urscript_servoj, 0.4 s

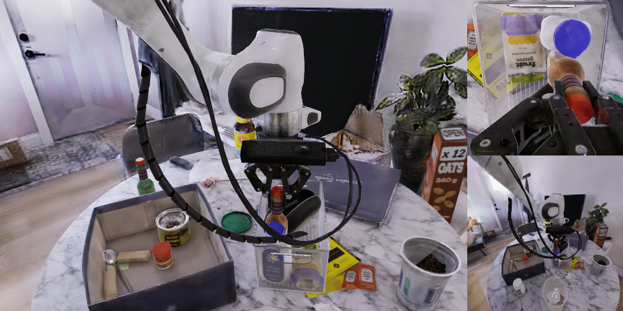R joints -3 30 -8 -107 5 137 -42, 626 -108 172, -2 -1 -100, -48 88 0, 26. Camera 148 -410 589, 67 58 -47, 63 -77 -6
servoj([-0.0460, 0.5320, -0.1313, -1.8633, 0.0847, 2.3948, -0.7350])
rq_move(179)

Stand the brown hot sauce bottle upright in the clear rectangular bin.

servoj([-0.0611, 0.5537, -0.1151, -1.8915, 0.1045, 2.4650, -0.7612])
rq_move(255)
